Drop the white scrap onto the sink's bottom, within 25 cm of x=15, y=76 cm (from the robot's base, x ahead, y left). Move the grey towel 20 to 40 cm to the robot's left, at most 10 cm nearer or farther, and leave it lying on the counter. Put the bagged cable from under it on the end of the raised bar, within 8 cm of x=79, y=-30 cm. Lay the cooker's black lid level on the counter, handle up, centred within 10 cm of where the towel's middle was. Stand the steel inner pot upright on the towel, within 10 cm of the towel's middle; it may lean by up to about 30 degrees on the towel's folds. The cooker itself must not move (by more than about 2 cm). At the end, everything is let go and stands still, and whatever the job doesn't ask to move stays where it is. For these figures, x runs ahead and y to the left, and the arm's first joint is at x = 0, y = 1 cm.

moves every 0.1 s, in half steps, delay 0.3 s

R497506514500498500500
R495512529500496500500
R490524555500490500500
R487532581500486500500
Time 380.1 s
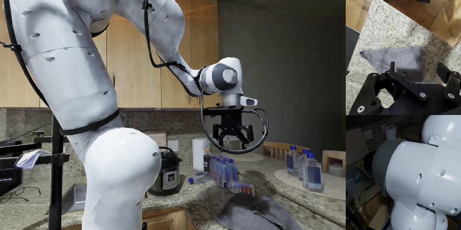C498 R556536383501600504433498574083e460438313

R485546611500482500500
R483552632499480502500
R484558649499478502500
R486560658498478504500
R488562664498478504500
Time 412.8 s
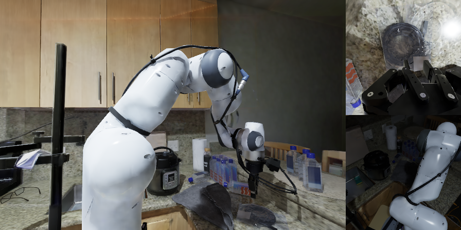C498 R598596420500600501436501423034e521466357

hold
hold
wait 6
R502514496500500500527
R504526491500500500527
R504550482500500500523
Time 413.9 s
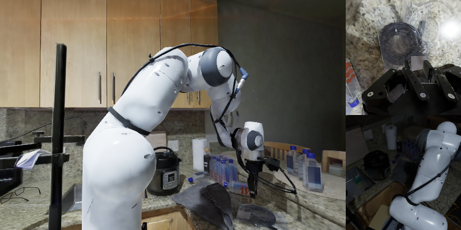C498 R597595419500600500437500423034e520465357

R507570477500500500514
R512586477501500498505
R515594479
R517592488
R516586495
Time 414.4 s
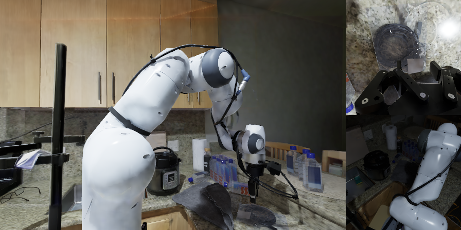C498 R596602415498600499436498423060e522467357

R514570503503500495500
R515558505503500495500
R516548508503500495500
R516542508503500495500
R520532510503500495500
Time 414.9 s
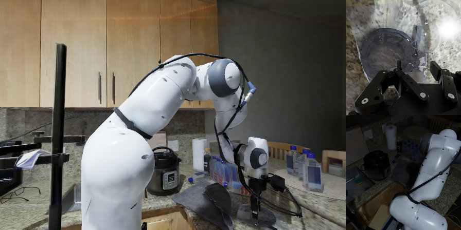C498 R595615412497600499436497423060e526473358

R520522510503500495500
R522516509503500495500
R524514510503500495500
R524514510503500495500
R521514511503500495500
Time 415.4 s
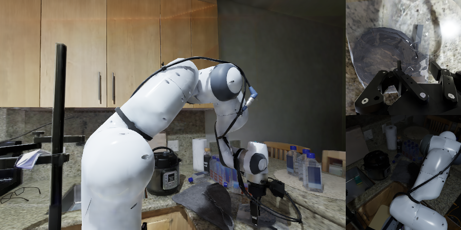C498 R594619412497600499436497423060e528475359

R518514509
R513512506
R507506504
R503502504
hold
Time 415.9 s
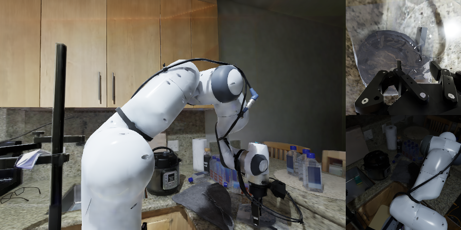C498 R596620412499600500436499423060e528476359

R497496501
R497496501
R496498498
R496498498
R498498499
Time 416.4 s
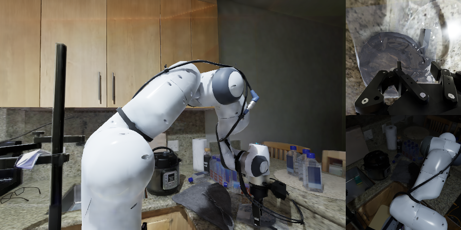C498 R597621413500600500437500423060e529478360

R498498499
R499496497
R499496497
R499496497500500500460
R498496499500500500460
R498496499500500500460
R498496499500500500460
R496498498500500500462
R497498496500500500471
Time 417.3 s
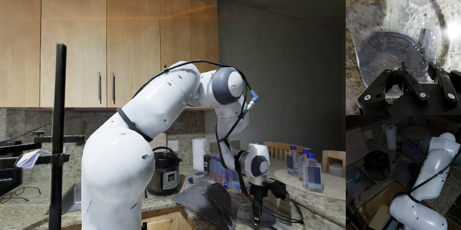C498 R597621413500600500437500423043e529478360

R495484493500500500475
R494470490500500500475
R492440485500500500475
R490412479
R492378471499502502490
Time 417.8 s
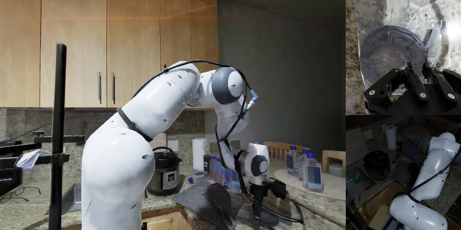C498 R598620413500600500437500423025e528476359

R491356464
R495340460500504504490
R497332456500506504490
R518348446501506507490
R538366441501506507490
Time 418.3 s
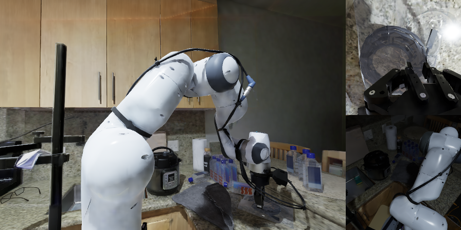C498 R600604411502600500436501423025e524468356

R573412434503506508490
R603448433504506506490
R624480434504506506490
R637500441504506506490
R645512447503506508490
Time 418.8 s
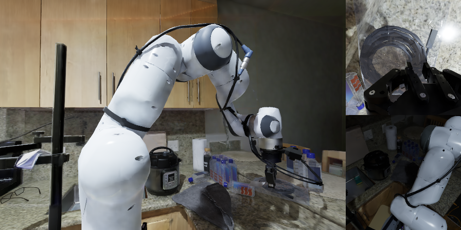C498 R609578400503600499433501426025e518458348

R649516451504506509490
R653516453505506507490
R656514455505506507490
R648516458506506505490
R641518463506504505490
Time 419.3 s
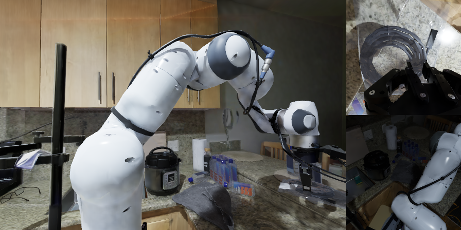C498 R635576383502600497429500430025e530469344

R618534474507504504490
R607538486509502500490
R593514502510502494490
R584498515511500487490
R574482521512500484490e521610499
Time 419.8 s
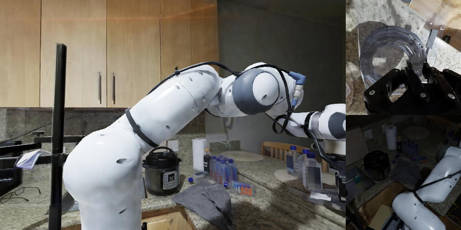C498 R651582373496600495427494432025e542488343

R542496514511500492490
R518524509507500499490e510568498
R508538506508500502490
R504538506507500504490
R504526506508500502490
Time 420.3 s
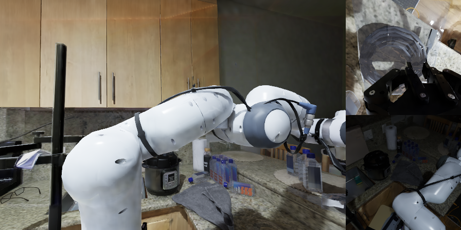C498 R661586373501600497426498432025e547506343

R505514507506500501490e504534496
R505504507506500501490
R506504505506500501490
R504504502506500501490
R503504499e503520495
